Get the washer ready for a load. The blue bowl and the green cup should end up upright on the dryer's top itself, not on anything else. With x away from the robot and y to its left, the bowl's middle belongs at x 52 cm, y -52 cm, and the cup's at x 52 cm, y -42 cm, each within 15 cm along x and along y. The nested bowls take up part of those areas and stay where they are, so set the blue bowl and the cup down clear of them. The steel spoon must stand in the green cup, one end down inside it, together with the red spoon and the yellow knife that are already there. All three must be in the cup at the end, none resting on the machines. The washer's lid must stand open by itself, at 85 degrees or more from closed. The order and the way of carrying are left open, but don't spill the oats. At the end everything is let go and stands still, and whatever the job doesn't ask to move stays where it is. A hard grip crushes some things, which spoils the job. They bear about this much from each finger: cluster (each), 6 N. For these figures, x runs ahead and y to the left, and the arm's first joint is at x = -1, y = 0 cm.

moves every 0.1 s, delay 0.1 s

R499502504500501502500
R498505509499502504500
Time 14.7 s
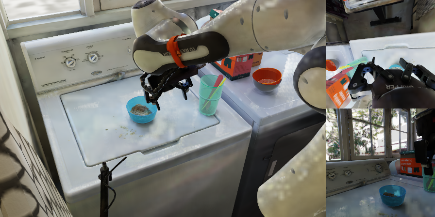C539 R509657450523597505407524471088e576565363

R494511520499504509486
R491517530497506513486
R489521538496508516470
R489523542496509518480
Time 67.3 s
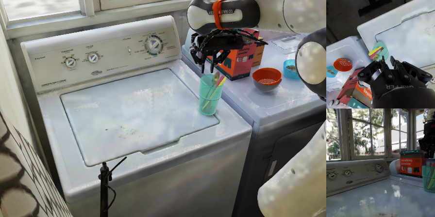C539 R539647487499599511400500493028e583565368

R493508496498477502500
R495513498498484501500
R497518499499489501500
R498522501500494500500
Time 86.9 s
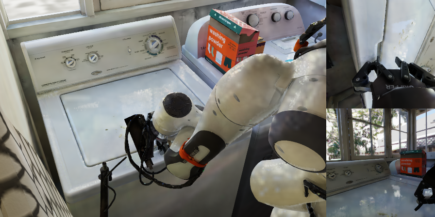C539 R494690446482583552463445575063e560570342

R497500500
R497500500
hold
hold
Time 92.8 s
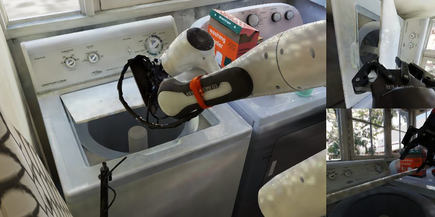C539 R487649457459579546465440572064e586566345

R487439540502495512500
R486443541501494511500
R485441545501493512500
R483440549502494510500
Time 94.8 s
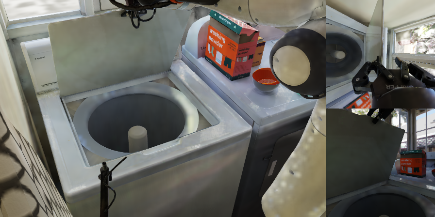C539 R465595505440563549471426560063e571567377

R480488546507502500500
R478488549507502501500
R476488552508502501500
R478491548507502502500
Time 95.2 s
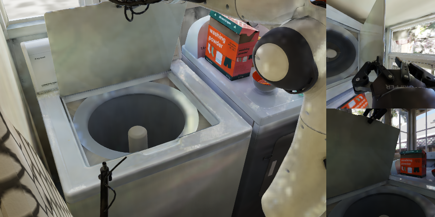C539 R461591514441560553471422556063e566570385

R476491551507503502500
R474491553508503502500
R476493548508503502500
R474494550508503502500
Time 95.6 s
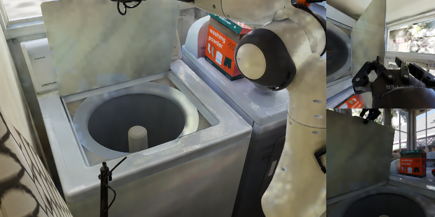C539 R456587524441557557473419553063e560575393

R472496552509503502500
R474497546508503501500
R474500545508503501500
R474501543507502501500
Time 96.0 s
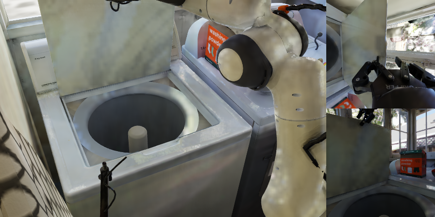C539 R451585536442553562476416549063e553582402

R478503533505502501500
R482506524504501500500
R485507514
R487506508
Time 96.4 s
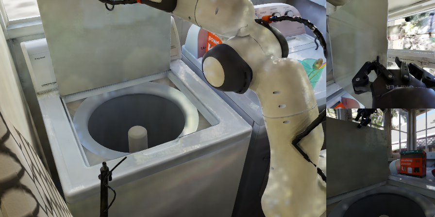C539 R448585545442548566479413545063e548591410

R490505502
R492504499
R499497490
R506491482
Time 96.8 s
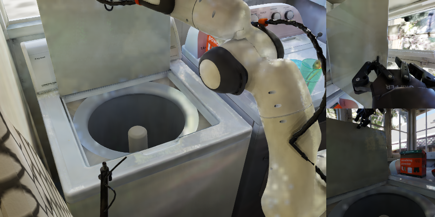C539 R447586547442548567479413544063e547593411

R517480469
R526473457
R531472450
R534474446498499497500
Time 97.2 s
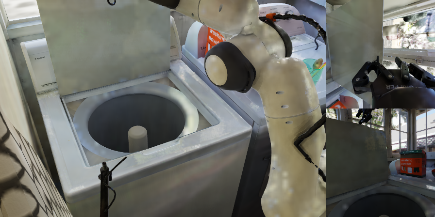C539 R452578543442546567480412543063e551587407

R529485452498499497500
R523495460498499497500
R513506471498499497500
R506513480498499497500
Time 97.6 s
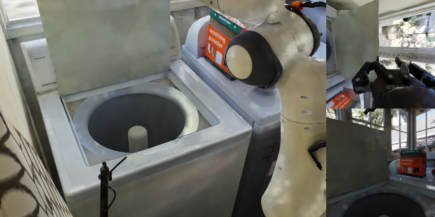C539 R460568533443546568480412543063e558577397

R501514486498499498500
R498513489
R497510490
R497508490
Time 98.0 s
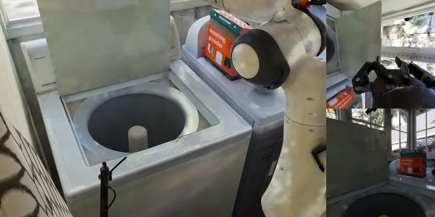C539 R461569531443548567479413544063e560575394

R498505491
R499502494
R501501497
hold
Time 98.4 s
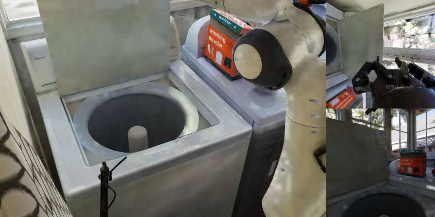C539 R461571528443549566477413545063e560575393

hold
hold
R498499501
R498499501
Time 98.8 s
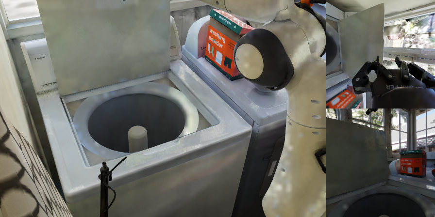C539 R461571528443549566478413545063e561574392

R498499501
R498499501
R498499501
R498499501
R498499501
R498499501
R498499501
R498499501
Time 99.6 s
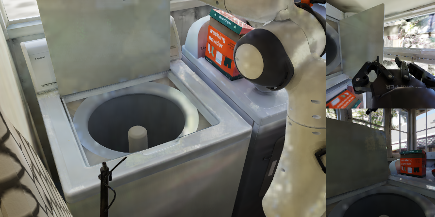C539 R461571528443549566478413545063e561574392

R499499501
R499499501
hold
hold
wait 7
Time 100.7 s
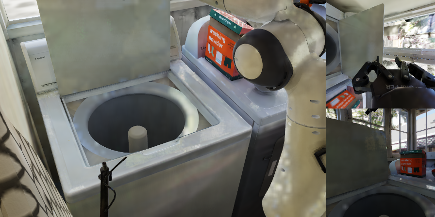C539 R461571528443549566478413544063e561574393

hold
hold
hold
hold
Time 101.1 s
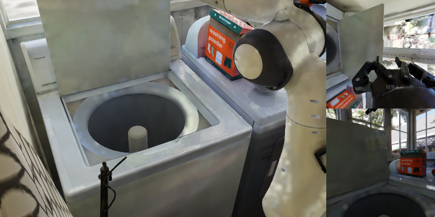C539 R461571528443549566478413544063e560574393

hold
hold
hold
hold
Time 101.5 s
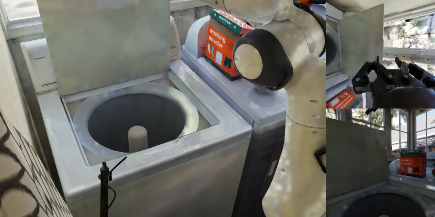C539 R461571528443549566478413544063e560574393

hold
hold
hold
